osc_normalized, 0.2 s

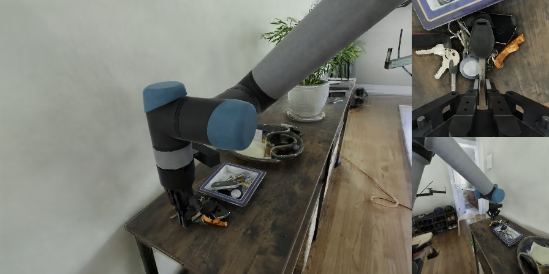R 582 160 29, 0 -1 -100, -95 30 0, 8. Camera 299 435 410, 54 -73 -43, -82 -56 -8

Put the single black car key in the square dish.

[0.002, -0.001, 0.026, 0.000, 0.000, 0.000, 1.00]
